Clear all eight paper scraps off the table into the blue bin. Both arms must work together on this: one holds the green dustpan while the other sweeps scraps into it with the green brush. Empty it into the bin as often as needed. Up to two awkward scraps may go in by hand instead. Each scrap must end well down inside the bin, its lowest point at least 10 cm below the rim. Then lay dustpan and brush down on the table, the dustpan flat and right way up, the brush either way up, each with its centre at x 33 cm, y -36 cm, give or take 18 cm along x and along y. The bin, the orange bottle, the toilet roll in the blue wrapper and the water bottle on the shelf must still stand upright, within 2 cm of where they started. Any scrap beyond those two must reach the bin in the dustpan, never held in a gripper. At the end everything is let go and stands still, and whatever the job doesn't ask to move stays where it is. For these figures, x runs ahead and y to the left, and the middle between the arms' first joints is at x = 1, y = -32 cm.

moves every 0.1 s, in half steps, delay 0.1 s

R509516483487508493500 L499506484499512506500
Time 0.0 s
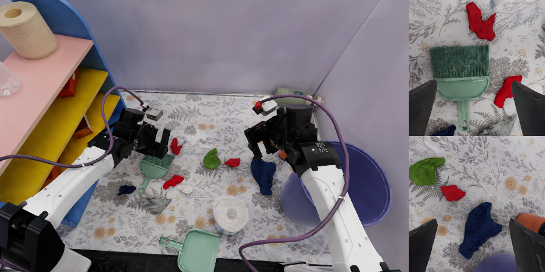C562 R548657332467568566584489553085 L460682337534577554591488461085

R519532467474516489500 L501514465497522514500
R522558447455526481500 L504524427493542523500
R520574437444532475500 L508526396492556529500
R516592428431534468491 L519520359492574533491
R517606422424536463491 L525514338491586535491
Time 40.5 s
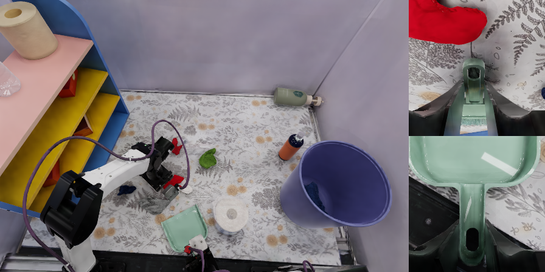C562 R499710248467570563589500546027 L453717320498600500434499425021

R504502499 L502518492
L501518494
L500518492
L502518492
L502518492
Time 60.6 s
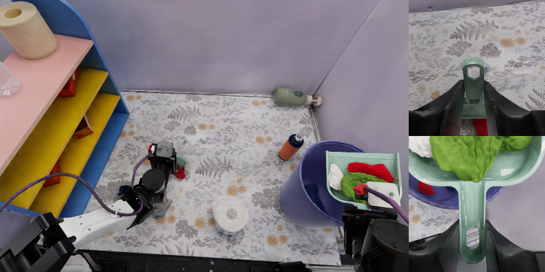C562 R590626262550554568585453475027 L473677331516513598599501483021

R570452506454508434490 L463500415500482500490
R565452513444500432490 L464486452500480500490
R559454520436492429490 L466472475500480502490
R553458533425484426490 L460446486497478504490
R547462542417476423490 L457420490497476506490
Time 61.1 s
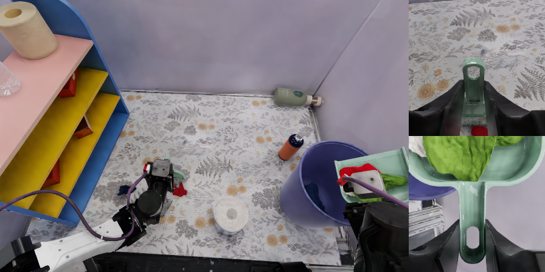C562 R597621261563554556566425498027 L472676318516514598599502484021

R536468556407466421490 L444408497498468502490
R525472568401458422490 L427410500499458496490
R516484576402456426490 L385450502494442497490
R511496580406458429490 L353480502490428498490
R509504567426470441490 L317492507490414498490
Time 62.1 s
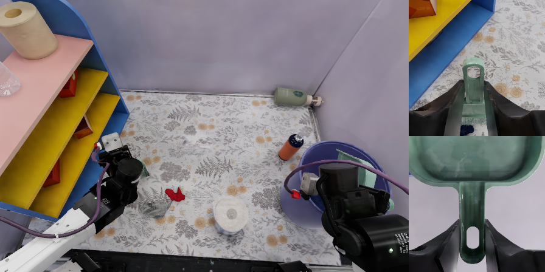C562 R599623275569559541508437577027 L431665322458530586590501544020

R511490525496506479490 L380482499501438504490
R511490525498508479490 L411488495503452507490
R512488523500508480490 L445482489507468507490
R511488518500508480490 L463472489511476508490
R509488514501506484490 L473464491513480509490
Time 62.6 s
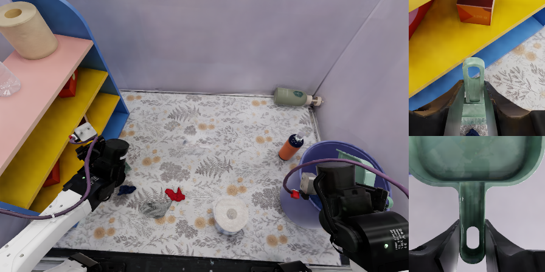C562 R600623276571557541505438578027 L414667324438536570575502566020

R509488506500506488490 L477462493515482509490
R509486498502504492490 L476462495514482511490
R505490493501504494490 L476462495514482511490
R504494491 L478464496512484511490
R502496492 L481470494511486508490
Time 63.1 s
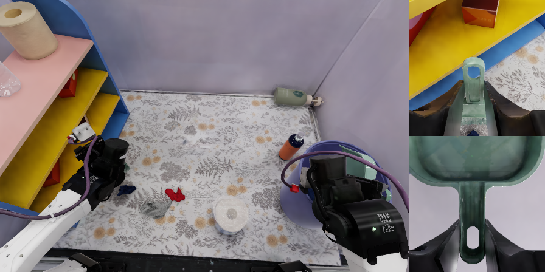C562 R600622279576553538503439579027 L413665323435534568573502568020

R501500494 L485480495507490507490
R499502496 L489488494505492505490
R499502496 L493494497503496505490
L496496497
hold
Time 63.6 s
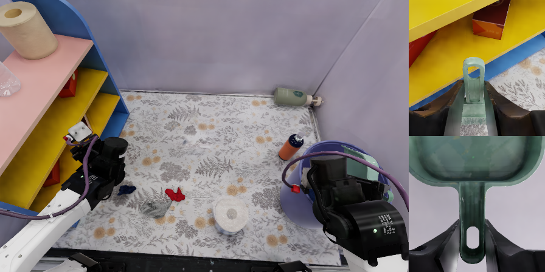C562 R601622278576552538503438579027 L411662323431529566569501572020

hold
L502504498
L500504498
L500504498
L500506498
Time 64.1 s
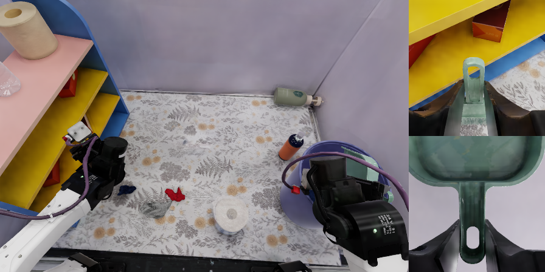C562 R601622278576552538503439579027 L411661323430528566569500573020

L500506498
L500508498
L500508498
L500508498
L502504498
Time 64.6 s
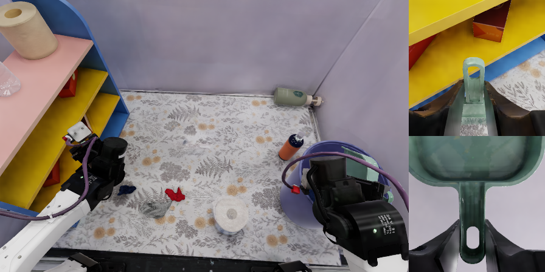C562 R601622278576552538503439579027 L410661323430528566569501572020

hold
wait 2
R499504496520508512490 L511494508504510499490
R498506487539520522490 L523488517510522500490
R499504471566534535490 L526508513513524498490
R502500460589544546490 L529526510513524498490
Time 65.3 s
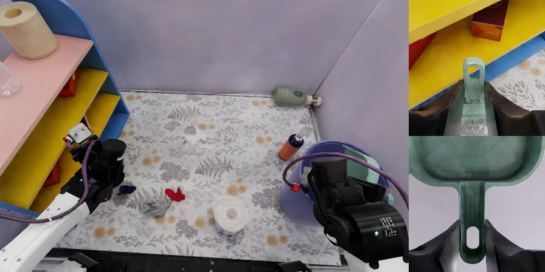C562 R601623277576553539509433574027 L411662323432527569571501570020

R501494451603552555490 L526558505506518501490
R499492451611554560490 L524580501498514502490
R493494462606550561490 L524574501498510502490
R485502475600546562490 L526564501500508498490
R475508491590536560490 L544540482503506496490
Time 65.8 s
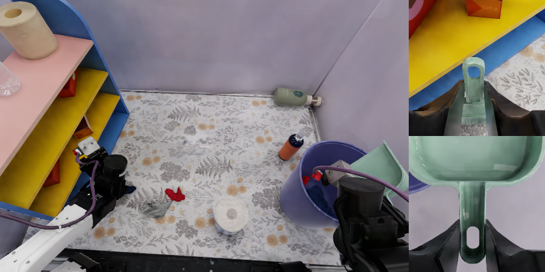C562 R601621265572550548547414519027 L412675320437526573576503565020

R470512506582530561490 L557520460505504497490
R464514515572520557490 L569510440
R460514519565514555490 L560508424
R452516529555506552490 L546504423498492502490
R448520537547498550490 L538506428498492502490
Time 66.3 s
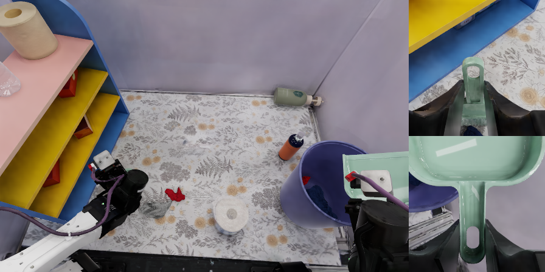C562 R597623262564550558572435476027 L425678312442526578580499560021

R438526547537488550490 L522504437497490506490
R431532550529482548490 L511504445499490504490
R419532551521472547490 L497488461499490504490
R408530555516464544490 L491470474499492504490
R396528553510456543490 L496432489495500507490
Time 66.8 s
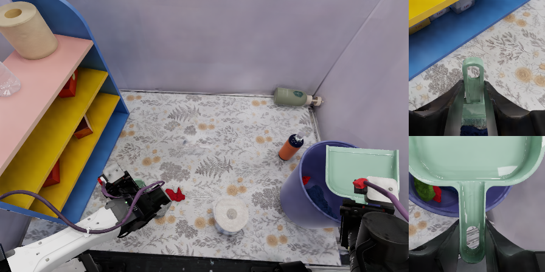C562 R586628266545554571588461473027 L431677304441526576579499562021

R388526550508450540490 L510400502492510511490
R370528542502436541490 L520394502492524509490
R355528533498426540490 L522404494493538507490
R330520516495404538490 L524442482490554508490
R309514499495386536490 L530472479488566512490
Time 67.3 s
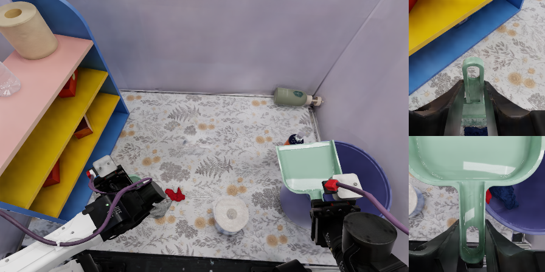C562 R566634271505561579598482507027 L432661303448527581584498554021

R316506495499378526490 L544506472482586517490
R334498496505378517490 L559518471482604517490
R375514537509390506490 L566516464489616512490
R403534577513396496490 L567506460497620507490
R432572619509402485490 L566500462501612504490
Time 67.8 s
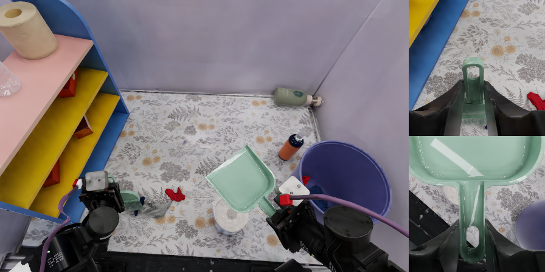C562 R541638271452563561576495565027 L435662295493532595600501507020

R444594640510398482490 L564498464502606502490
R448606643509392483490 L568508464499600506490
R454612640511392486490 L565508458499598504490
R457610636510394490490 L566500452499596504490
R459600637513398494490 L565492448500598502490
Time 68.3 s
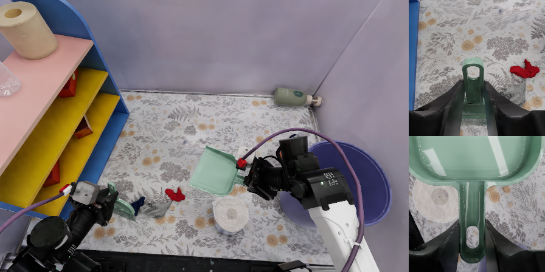C562 R535662296441578522534499594027 L437662291536530588592501462020

R459584618514406501490 L560490442500598502490
R462586592510414502490 L555480439502600502490
R465576552504424503490 L549470448505596497490
R470564529502430502490 L543464457507592493490
R468556518502436502490 L537472468506576489490
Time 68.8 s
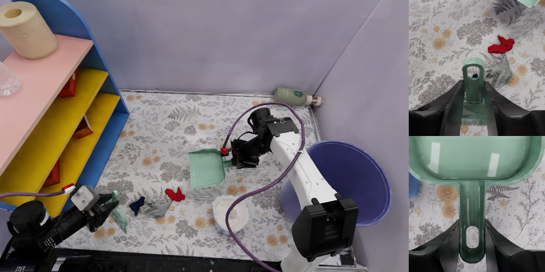C562 R530683320444582494486497599027 L439664286566537565570502428020

R468556516500442502490 L533476478505562487490
R473558511496452501490 L533482478505544485490
R479560504494462501490 L529484479507530485490
R487540491491474502490 L522480482507520487490
R492516486493484505490 L519480487505514487490
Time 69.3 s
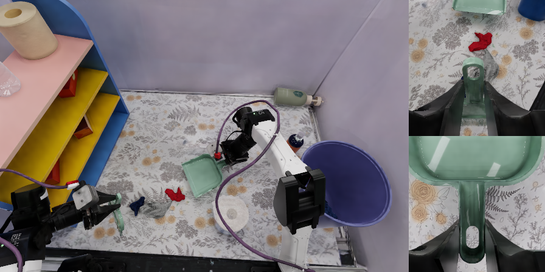C562 R525696325450584479459498591027 L442665284580537546550501413020

R494496487495490507490 L516482489501512486490
R494492487497492507490 L516482491501510486490
R495492485495494507490 L514482491501510486490
R495494485495494507490 L514484491499510485490
R495494485495496507490 L514484492498508487490
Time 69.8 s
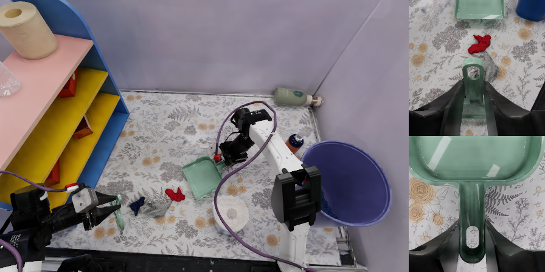C562 R525698325452584477455498589027 L442664283582535545548502412020

R494496489495498507490 L511486494498506489490
R493496493497500507490 L509488496499504494490
R493496497497500506490 L507490497
R496498499 L502494500
L500494500
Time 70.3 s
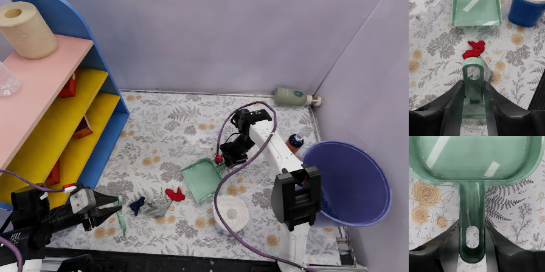C562 R524697323450583474453499588027 L444663282585532542545500411020

L500496502
hold
hold
hold
hold
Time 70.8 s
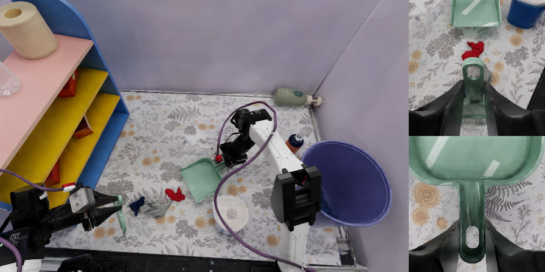C562 R524697323449582474453499588027 L444662282585531542545498411020

hold
hold
hold
hold
hold
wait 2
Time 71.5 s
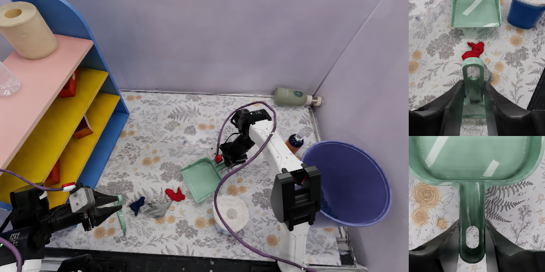C562 R524697323449582474453499588027 L444662282585531542545499411020

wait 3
R503510517507502495490
R504522531512506490490
R498536520511504484490 L497496506502498500490
R493548503508502479490 L495490513504496501490
R494550489504500480490 L498494522508498502490
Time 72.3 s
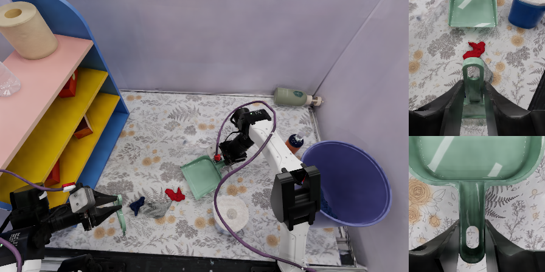C562 R524698326451584478454496589027 L444662283585531543545500411020

R497546485501500484490 L502500531510498502490
R503532494502502488490 L508538522506500501490
R508524502504504491490 L512580511496500499490
R508522500502502492490 L510610500490500498490
R509522496502502492490 L508610500490498498490
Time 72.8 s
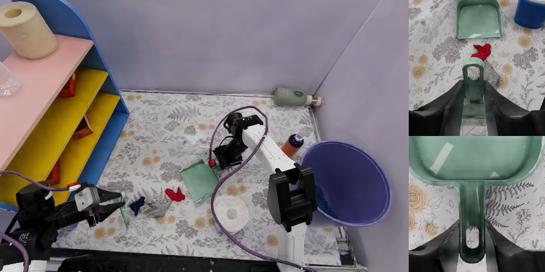C562 R522704325455587478453498588027 L445667285585531543544503410020

R507522493499502494490 L503566505503498486490
R507524493499502494490 L502532509513498474490
R507520493499502494490 L513500515518498469490
R507518493499502494490 L527482518519500467490
R508518491497502493490 L559480532513502476490
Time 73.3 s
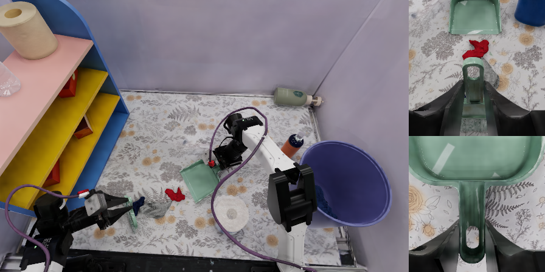C562 R522705326455587479453497588027 L447678286587522545546500411020

R508516491497502493490 L587476543510504482490
R508516489497502493490 L610478562504498489490
R506514491499502494490 L610486583502488492490
R505512495 L608486596505478495490
R504504501 L606478604507474493490
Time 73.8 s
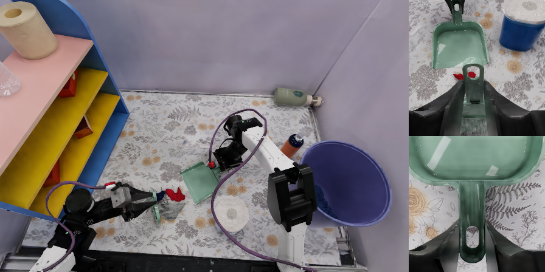C562 R523707324456587478454499589027 L467678290593516534535497406020

L608468605514474492490
L610464603516476491490
R502496500 L594462592519480485490
R502496500 L578466580518482481490
R500496500 L547468560519484473490
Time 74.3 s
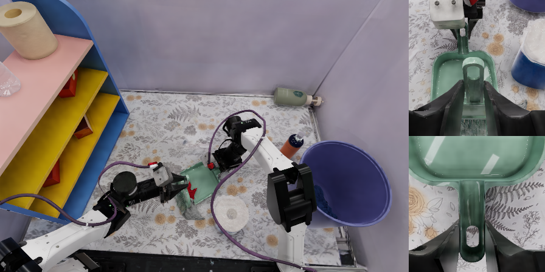C562 R523708324458588479454499589027 L491679304591516538539496408021

R500494500 L534462545521486467490
R498494500 L518448532520488471490
R498494500 L508438522514490480490
R498494500 L489418504503494493490
R498494500 L477402491495496503490
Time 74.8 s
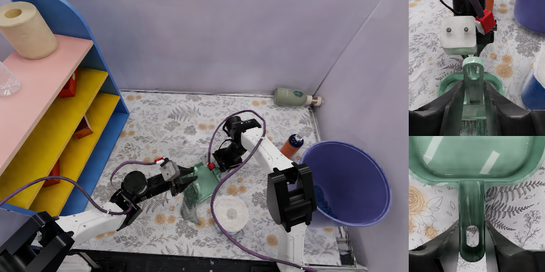C562 R523708325459589479454500589027 L497677310591506542542497409020

R498492500 L455400479491498513490
R498492500 L438418474488498520490
R500482500496498509490 L421476466479498535490
R500470500493498517490 L409524464473498546490
R489454494487506536490 L409540464474498550490
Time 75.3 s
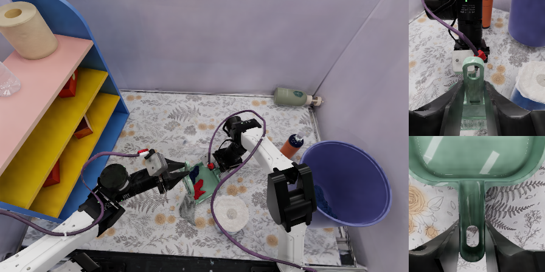C562 R524708324459588478454500589027 L489656305590509543543498410020

R473438491485514556490 L413532465479500547490
R469442482484520562490 L432524472485500536490
R467442473486520562490 L447520479491500527490
R466456465487520559490 L466522485492502519490
R467470469487520555490 L479518492496502511490
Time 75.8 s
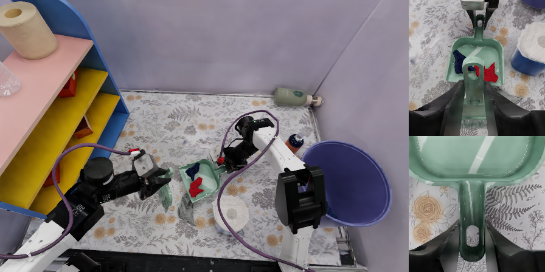C562 R523702320438575476463499593027 L477659300585533542545498411020

R475488473489518547490 L486506499501502506490
R480498476486518540490 L491496502
R485496491492514529490 L493492505
R485488505495512524490 L493490507
R485482513500508518490 L495488507506500499490
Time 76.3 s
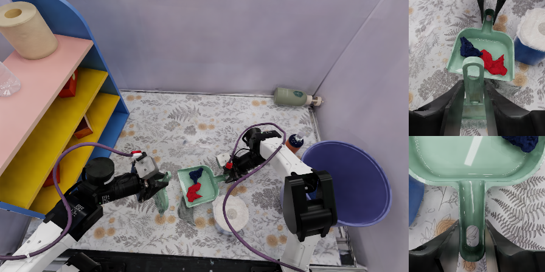C562 R522703312425561475470501595027 L475662299583538540545497411020

R485480513501506516490 L495488505
R488482510499506514490 L497490504
R490484508497506514490 L500492502
R490486508498506512490 L500494502
R495490507498504510490 L502496500
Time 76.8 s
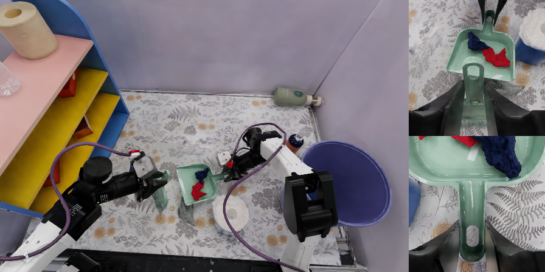C562 R521701313422558477471499596027 L475661300583537541545498411020

R495492505499502506490
R497496504
hold
hold
hold
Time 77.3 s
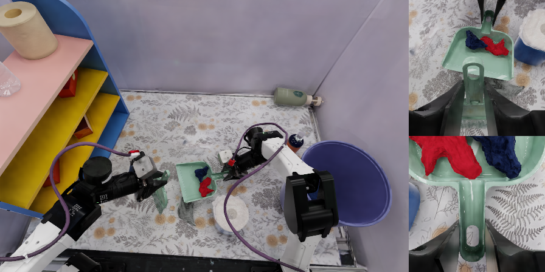C562 R520700313419555478473499596027 L475660300583537541545499411020

hold
R509494508498502489490 L500500500
R518488514494504480490
R525486541496506471490 L500496500500502500490
R530494565497508461490 L503494496498504498490
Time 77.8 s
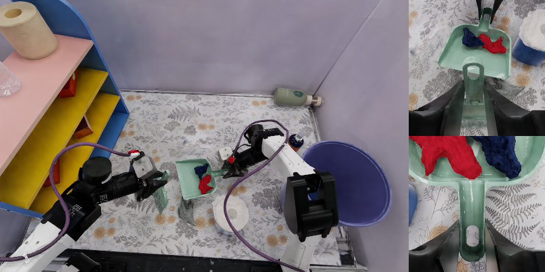C562 R520697316420556480474498597026 L475660300584536541545499411020

R530510585500510457490 L520476490502514492490
R529528591501510455490 L536462481504524489490
R527540570499508463490 L572446465508542479490
R521544549498506469490 L601438452512558472490
R515544515494504476490 L633458434508574469490
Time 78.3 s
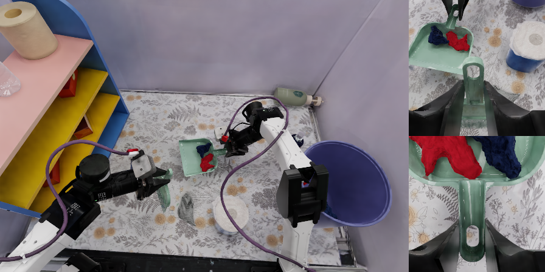C562 R523693335429569489479494598026 L480653298590529534535500406020

R512542500494502480490 L645476424506584469490
R509536496493500484490 L631498432507576473490
R507534495494498487490 L613508443509564473490
R505532495494498489490 L574544457508544479490
R505530497496498489490 L545576470505530485490
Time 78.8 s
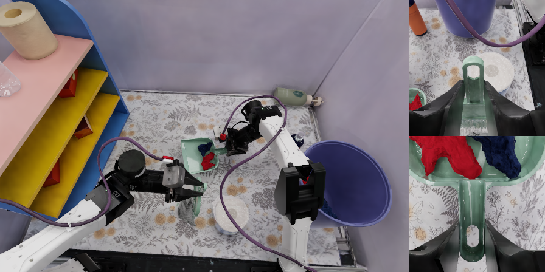C562 R524695336432572489481496598026 L504653288599514493493502400020

R505528497496498489490 L513618476494518497490
R505528497496498489490 L496650479484510509490
R502526498498498489490 L483626482486506509490
R502518498500498492490 L476594487491504506490
R502506500 L446554496496504501490
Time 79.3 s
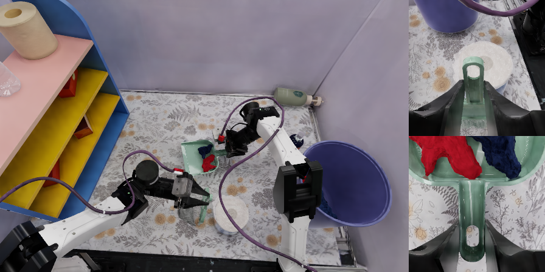C562 R524698336434574487480499598026 L507671285598512483483500401020

L418534504
L390530511495502503490
L379520505495504503490
L379526493493506505490
L383532483489510506490
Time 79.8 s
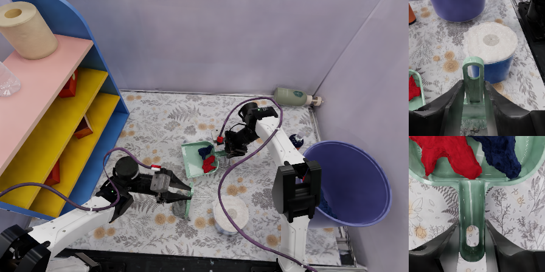C562 R524699336436576487479499598026 L492672291599509487486504401020

L407540474484512507490
L431542466480512506490
R502500500 L461524468478510508490
R505500497500498500490 L477506469476508508490
R502502488501492494490 L485460475474500509490
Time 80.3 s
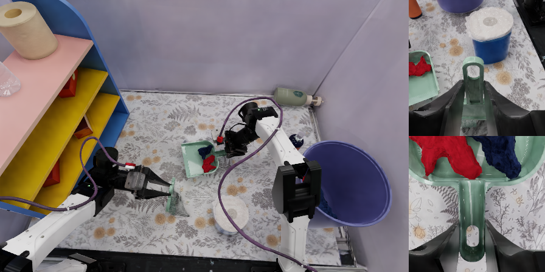C562 R524699336436576488479499598026 L478672293598510485484508402020

R502504478502486488490 L487416483472492507490
R486500458506470481490 L470412486475474505490
R469496437507456475490 L454434487472456507490
R454488422507448473490 L423492475466430508490
R449482415509446473490 L404534469462412507490
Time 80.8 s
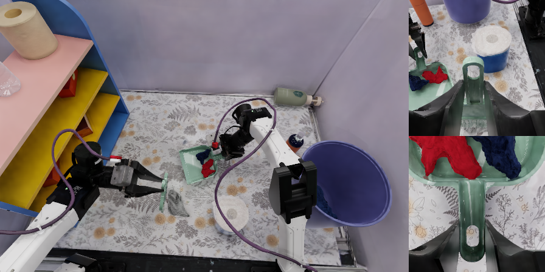C562 R521700332444581482469499595026 L474653291599510495494508400020

R467476430510456480490 L398552468469406502490
R484472448509468485490 L403540475478408498490
R504476470506480491490 L425550487478428498490
R512482482503488494490 L444570497474446497490
R515486487501492496490 L465584512465466499490
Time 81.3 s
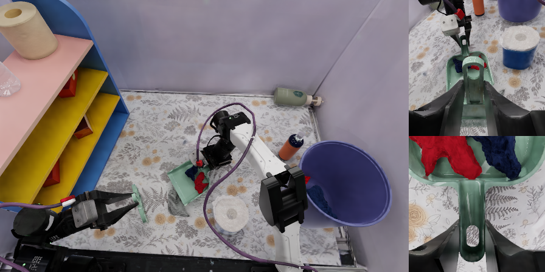C562 R512699323457586475448499586026 L457649281591504541540514410020

R514486489501494496490 L479580516465478499490
R514486489 L487558514471486501490
R512486490 L489550512476488499490
R510486492 L492550511476490499490
R505488493 L492550511476490499490
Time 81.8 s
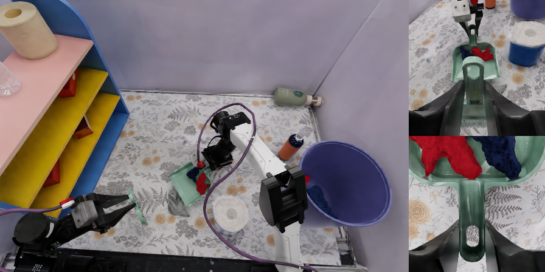C562 R513699322459587474447500585026 L455654282587506549548508413020

R503490494 L493544507480492500490
R503498496 L495528505485494501490
L497514504494498501490
R500506498 L500504502
R500506500
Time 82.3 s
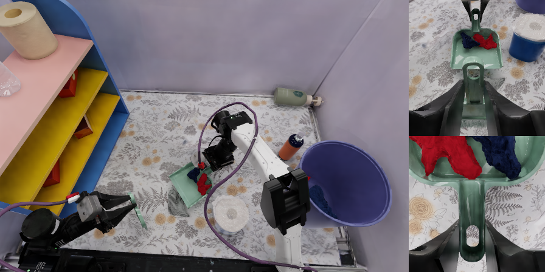C562 R514697321459587474445499584026 L453660283585511552553500415020

hold
L502496498
L502496498
L502496498
L502496498
L502496498
L502496498
L502496498
L502498498
R513506509502494500490 L502494519502482500490
R528510516506486499490 L501490539504464501490
